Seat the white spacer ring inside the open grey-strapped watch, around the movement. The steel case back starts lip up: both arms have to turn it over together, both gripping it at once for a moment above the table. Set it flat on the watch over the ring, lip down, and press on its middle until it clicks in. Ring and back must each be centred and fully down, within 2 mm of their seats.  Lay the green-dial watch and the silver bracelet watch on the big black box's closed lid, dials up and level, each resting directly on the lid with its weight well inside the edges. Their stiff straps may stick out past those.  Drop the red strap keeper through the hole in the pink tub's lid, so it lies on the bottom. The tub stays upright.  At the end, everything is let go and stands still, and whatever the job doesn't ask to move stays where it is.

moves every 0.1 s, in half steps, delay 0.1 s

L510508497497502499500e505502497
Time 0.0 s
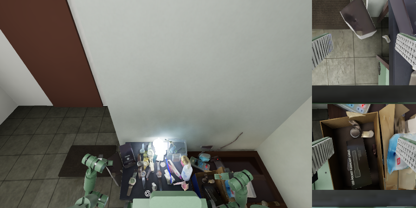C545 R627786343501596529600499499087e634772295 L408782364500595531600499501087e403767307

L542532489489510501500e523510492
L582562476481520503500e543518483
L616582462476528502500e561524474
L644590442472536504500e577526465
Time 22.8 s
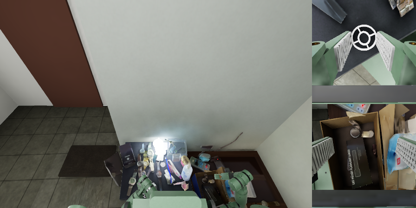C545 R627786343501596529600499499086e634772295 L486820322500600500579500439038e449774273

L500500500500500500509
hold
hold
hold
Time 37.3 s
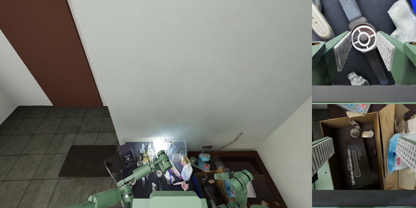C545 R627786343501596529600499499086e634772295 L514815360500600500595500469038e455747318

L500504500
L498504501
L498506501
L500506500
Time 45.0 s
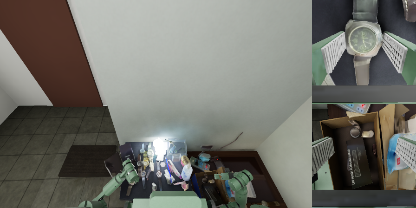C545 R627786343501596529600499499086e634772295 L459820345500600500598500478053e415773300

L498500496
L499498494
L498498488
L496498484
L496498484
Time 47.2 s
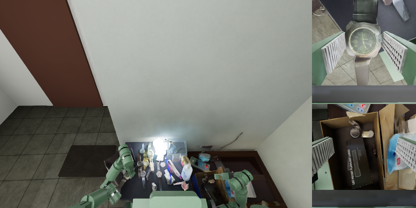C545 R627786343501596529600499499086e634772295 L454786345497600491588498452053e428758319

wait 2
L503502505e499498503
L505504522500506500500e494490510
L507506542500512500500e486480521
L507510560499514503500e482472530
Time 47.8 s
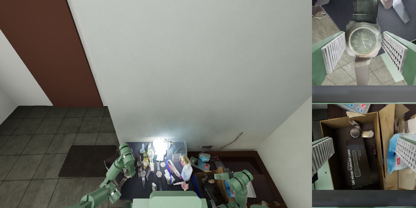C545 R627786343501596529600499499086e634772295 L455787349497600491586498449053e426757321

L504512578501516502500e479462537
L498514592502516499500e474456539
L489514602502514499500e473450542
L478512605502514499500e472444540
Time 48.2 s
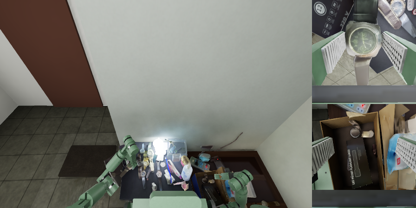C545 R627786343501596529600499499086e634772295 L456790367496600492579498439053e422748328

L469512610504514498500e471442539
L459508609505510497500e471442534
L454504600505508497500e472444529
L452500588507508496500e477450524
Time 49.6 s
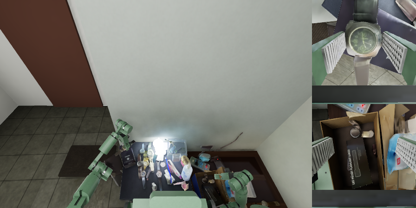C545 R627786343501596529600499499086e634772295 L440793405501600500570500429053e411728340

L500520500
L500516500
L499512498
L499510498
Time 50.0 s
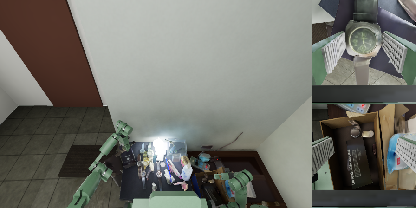C545 R627786343501596529600499499086e634772295 L440797405501600500570499429053e411730339

L500508500
L500506500
L500504500
L500504500
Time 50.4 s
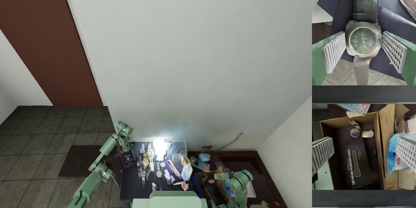C545 R627786343501596529600499499086e634772295 L440798405501600500570499429053e411730339

L500502500500502500514
L500500500500502500514
L500500500500500500512
hold
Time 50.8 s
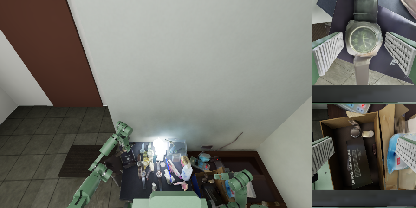C545 R627786343501596529600499499086e634772295 L440799405501600500570500428064e411731339

hold
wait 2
L500496500500500500495
L500494500500500500495
L500488500500500500491
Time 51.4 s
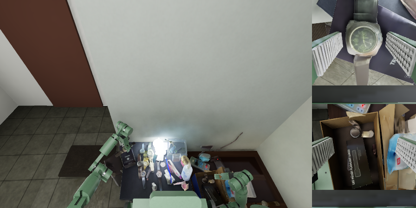C545 R627786343501596529600499499086e634772295 L440798405501600500570500428063e411730339

L500484500500500500492
L501482502500500500495
L502478499
L502476499
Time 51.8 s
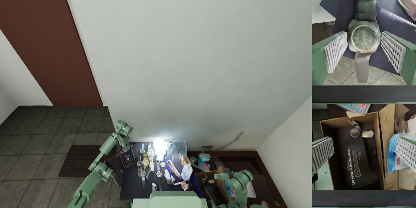C545 R627786343501596529600499499086e634772295 L439795405501600500570500428052e411729339

L501476502
L501486502
hold
hold
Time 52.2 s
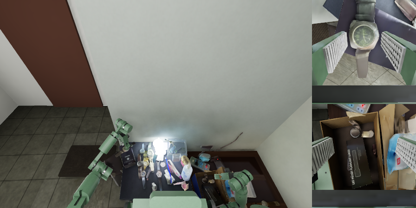C545 R627786343501596529600499499086e634772295 L440791405501600500570500428052e412727340

hold
L504500495499498503500e504502500
L521500484501498506500e511508499
L544500467503498510500e518518495
L560502451502498512500e526524493
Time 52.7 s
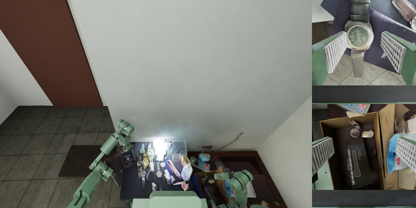C545 R627786343501596529600499499086e634772295 L443791402497600501571502429052e413728340

L574502439505498513500e531526490
L581502426508498511500e534532486
L580500418507500510500e535532485
L578498414509500509500e539528483
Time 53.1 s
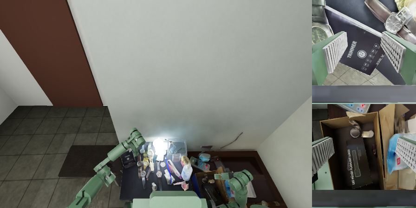C545 R627786343501596529600499499086e634772295 L459791388487599505572512431052e420734337

L570496416512500505500e534528484
L556496426508500502500e528524485
L542498443505502502500e523516488
L525498466e512510493
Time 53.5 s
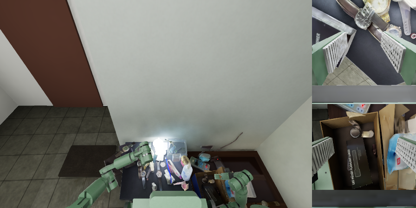C545 R627786343501596529600499499086e634772295 L473790371484598512572520433052e427739334

L508500489e503504496
hold
hold
hold
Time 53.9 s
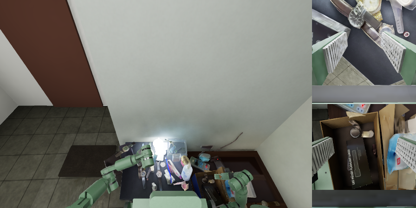C545 R627786343501596529600499499086e634772295 L475790368484598513571521433052e429741333

hold
L510508493501494497500e505512493
L529530473501482493500e522536474
L554552448500468488500e541560450
L573566424499454485500e558574427
L582568408497444481500e567576406
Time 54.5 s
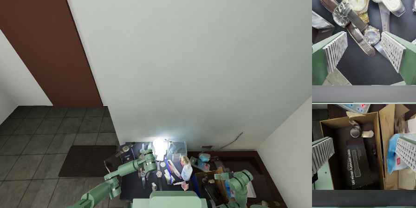C545 R627786343501596529600499499086e634772295 L483798361488599511584516448052e435749325

L581562399495440482500e570570394
L576550397491438484500e570556391
L561536407490442485500e560538401
L543522429490454490500e545522423
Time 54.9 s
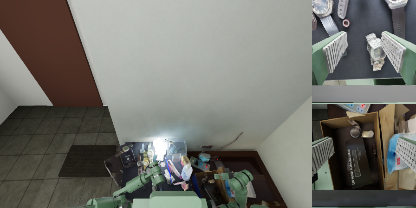C545 R627786343501596529600499499086e634772295 L499810341497600504600503492052e449762305

L524512457493472495500e528508455
L509504484497490499500e509502484
L503500496
hold
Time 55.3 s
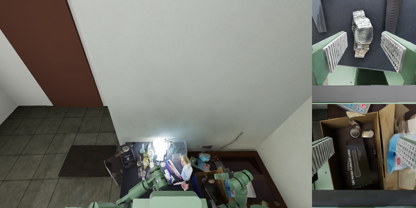C545 R627786343501596529600499499086e634772295 L504812333500600500599500510052e455765295

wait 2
L498510501
L498520501
L498514501
L498512501
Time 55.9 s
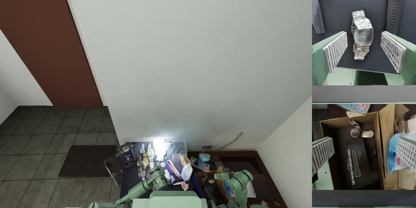C545 R627786343501596529600499499086e634772295 L504814333500600500599500510052e454766295

L500516500
L499510498
L499508498
L500510500
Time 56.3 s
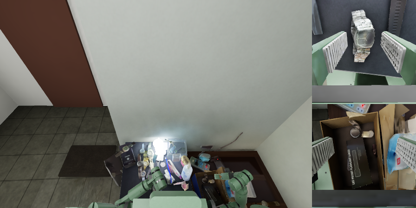C545 R627786343501596529600499499086e634772295 L504816333500600500599500510052e453766294

L500510500
L500508500
L500506500
hold
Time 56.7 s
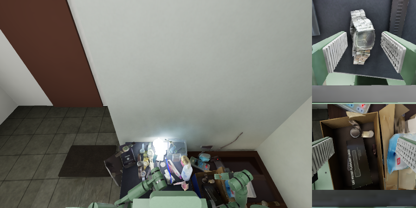C545 R627786343501596529600499499086e634772295 L504818333500600500599500510052e452767294

L500502500500500500495
L500502500500500500495
L499500498500500500495
L500500500500500500495
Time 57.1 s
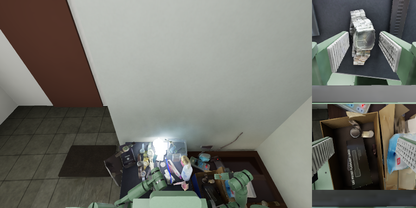C545 R627786343501596529600499499086e634772295 L504819333500600500599500510046e452767294

L500500500500500500495
L500500500500500500495
L500500500500500500495
L500500500500500500495
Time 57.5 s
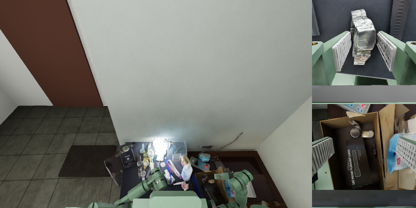C545 R627786343501596529600499499086e634772295 L504819333500600500599500510039e452767294

L500500500500500500495
L500500500500500500495
L500500500500500500495
L500500500500500500507
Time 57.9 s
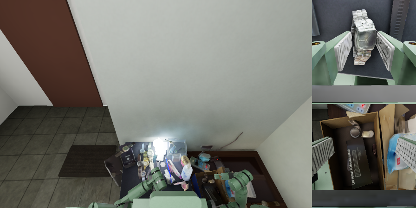C545 R627786343501596529600499499086e634772295 L504819333500600500599500510037e452767294

L500498500
L500494500
L500490500
L500488500e510498493
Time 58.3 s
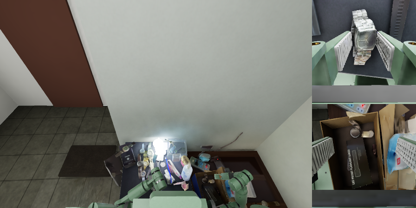C545 R627786343501596529600499499086e634772295 L504818333500600500599500510037e452767294

L500486500e511496494
L502482499
L501480502
L500482500
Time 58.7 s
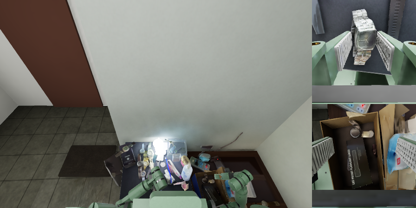C545 R627786343501596529600499499086e634772295 L504815333500600500599500510037e454766294

L500490500
hold
hold
hold
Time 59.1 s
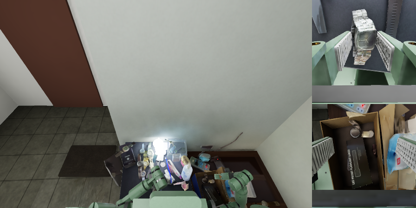C545 R627786343501596529600499499086e634772295 L504813333500600500599500510037e454765295

L489490513499504498500e492496515
L460460552498514496500e478484551
L432422589498524492500e464466588
L425388605500530487500e454450605
L434382593506530485500e458444594
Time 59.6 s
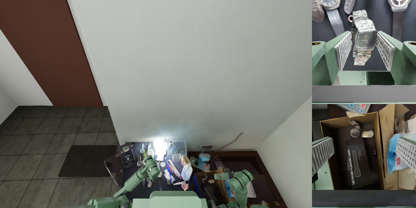C545 R627786343501596529600499499086e634772295 L494801346505600497600495496037e450761306

L457414562508520489500e470458562
L484466525504506495500e489484522
L497494506
hold
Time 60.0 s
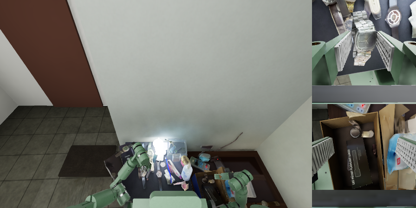C545 R627786343501596529600499499086e634772295 L486787356511599500598489484037e443754319

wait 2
L457514537499492507500e476494518
L356536620498472517500e414478551
L276530670499456519500e372458570
L303506637501462511500e393456554
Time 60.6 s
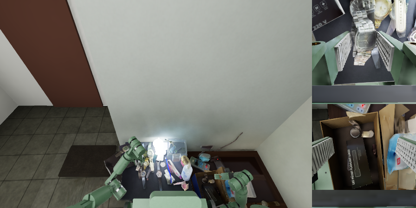C545 R627786343501596529600499499086e634772295 L465792373503600499600497498037e434751324

L412496555502484504500e454480520
L482498510
hold
hold
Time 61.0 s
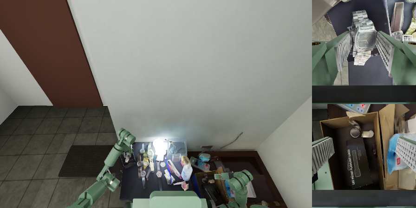C545 R627786343501596529600499499086e634772295 L447792385500600500599500510037e422747329

hold
L500510500
L500518500
L500520500
L500518500
L499512498
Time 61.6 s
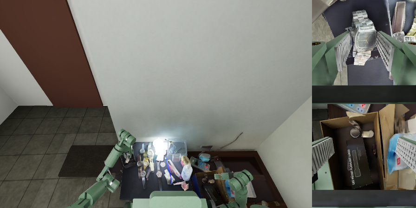C545 R627786343501596529600499499086e634772295 L448795385500600500599500510037e422748328

L499510498
L500508500
L500506500
L500504500
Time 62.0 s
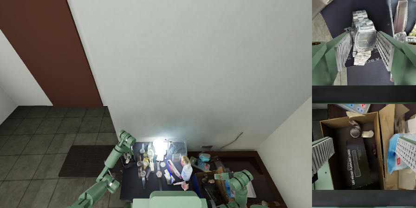C545 R627786343501596529600499499086e634772295 L448797385500600500599500510037e421749328

L500504500
L500502500500500500514
L500500500500500500510
L500500500500500500507
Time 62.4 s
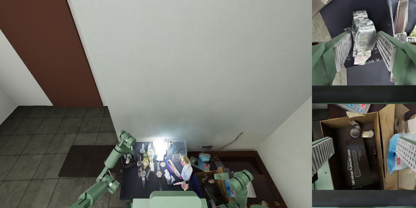C545 R627786343501596529600499499086e634772295 L448798385500600500599500510043e421749328

hold
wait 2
L500498500500500500509
L500494500500500500509
L500488500500500500507
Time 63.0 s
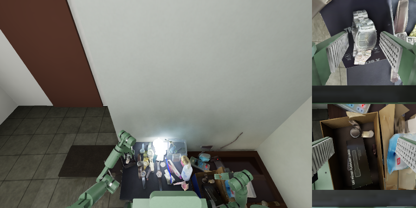C545 R627786343501596529600499499086e634772295 L447797385500600500599500510050e421749328

L500484500
L501480502
L501478502
L500478500
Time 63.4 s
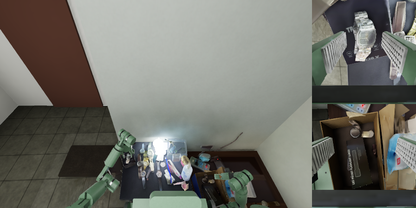C545 R627786343501596529600499499086e634772295 L447794385500600500600500510054e422747329

L500476500
L500486500
L501496502
hold
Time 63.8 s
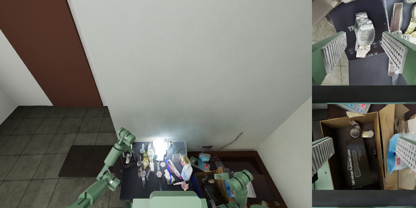C545 R627786343501596529600499499086e634772295 L447790385500600500600500510054e422746330

hold
R496502500e497500499
R481504499498504505500e489502501
R463508495494510510500e477502503
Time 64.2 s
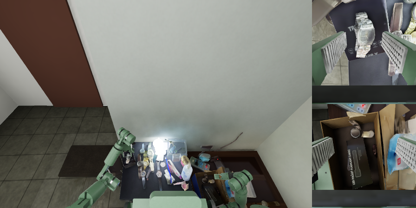C545 R626787343501596528600500498086e633772295 L447790385500600500599500510054e422746330

R448512492492514514500e468504504
R431514490491518516500e458504502
R422514486487520518500e451504502
R410514481485522519500e445502500
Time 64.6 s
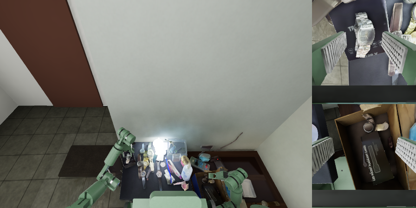C545 R614789341493597522598510485086e626773295 L447790385500600500599500510054e422746330

R403510477484524520500e440502499
R399506473482524521500e436498499
R398500471480524518500e436496499
R398496467479524516500e435492497
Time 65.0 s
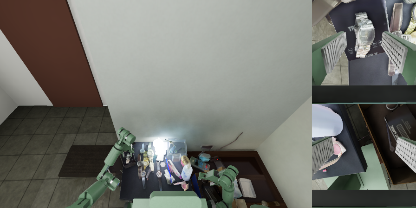C545 R592791336481598511591522464086e613773295 L447790385500600500599500510054e422746330

R404492466481524515500e437492493
R405490463480522513500e439490492
R414486463481520511500e443488492
R425484466481518508500e449488494
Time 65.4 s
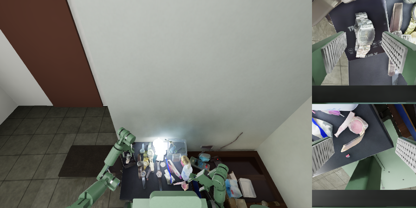C545 R572789328472596501580524445086e600771294 L447790385500600500599500510054e422746330

R436486471483516507500e458488493
R450486475487512505500e465490494
R464490481490508503500e477492495
R478494489495504503500e486496496
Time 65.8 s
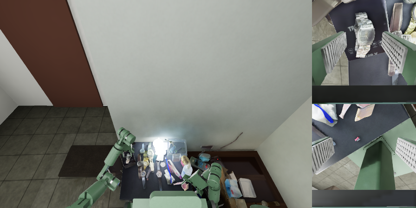C545 R559786322468594493572520434086e591769293 L447790385500600500599500510054e422746330

R494498497e495498498
hold
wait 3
R496502500499504498500e499500498
R487510498494510494500e497500495
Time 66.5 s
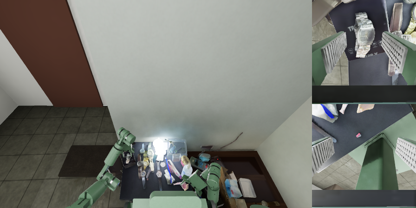C545 R557786322467594492571519432086e589768292 L447790385500600500599500510054e422746330

R477522499492520489500e497502490
R470532498490530485500e495502487
R465542494489534481500e493502483
R460550494490538478500e492502481
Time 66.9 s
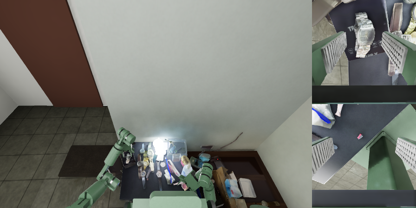C545 R551792321474596491558508419086e589768290 L447790385500600500599500510054e422746330

R460556494494542476500e491502480
R466558491497540474500e491502480
R468558492501538477500e489500481
R474552494503534480500e492500481
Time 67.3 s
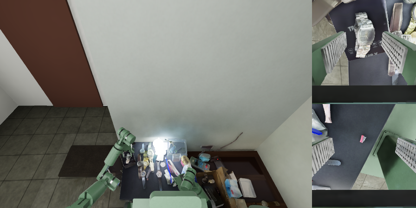C545 R543804320490599494530497405086e587769286 L447790385500600500599500510054e422746330

R479544495505528484500e492500486
R486532496505520488500e496500489
R493518495503510494500e496500493
R497506499e498500496
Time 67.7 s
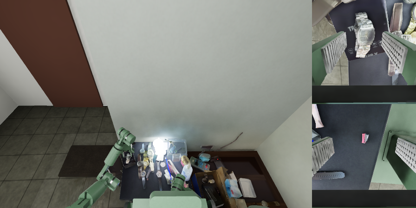C545 R539812320499600498511498401086e585769283 L447790385500600500599500510054e422746330

hold
hold
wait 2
R500504500500506500460
R500506500500512500460
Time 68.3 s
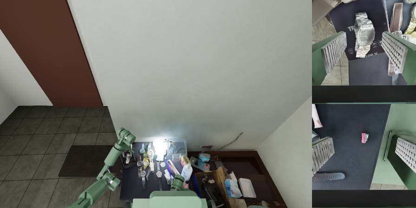C545 R539813320500600498510498400082e585769282 L447790385500600500599500510054e422746330

R502506499500508500460
R502506499500502500468
R503506501500500500488e515502515
R501506502e516502516
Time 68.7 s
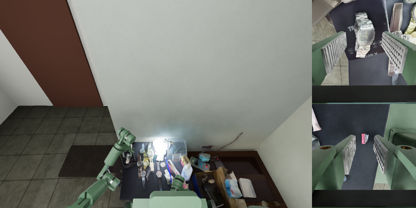C545 R539814319500600498505498400027e586769282 L447790385500600500599500510054e422746330

R502508504
R500510500
R502508499
R502506499
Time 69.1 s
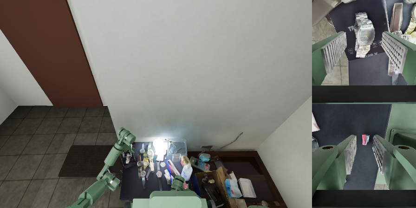C545 R539816320500600498506498400025e588770283 L447790385500600500599500510054e422746330

R500506500
R500506500e511502512
R500506500e512502514
R501504502
